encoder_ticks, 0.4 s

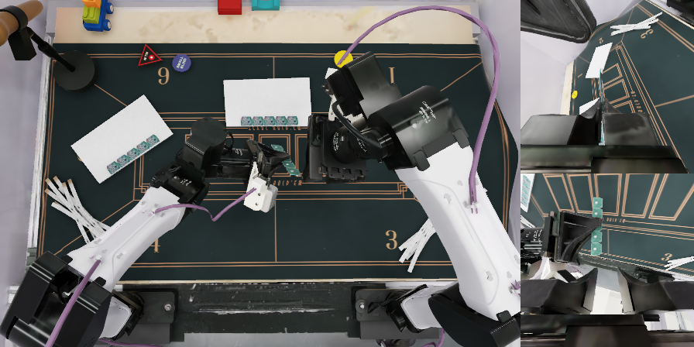R joints 27 108 114 -87 -14 32, 280 -92 232, 2 29 -96, -5 -96 -29, 42. L joints -32 103 55 19 55 59, 321 -40 143, -3 -96 -28, -82 18 -54, 4. Camera 209 17 813, 12 -1 -99, -1 -100 1
2359,3273,3349,1055,1894,2408,42,1683,3216,2678,2266,2670,2725,4

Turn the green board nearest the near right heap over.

2352,3276,3340,1047,1882,2394,42,1713,3289,2769,2213,2704,2062,0
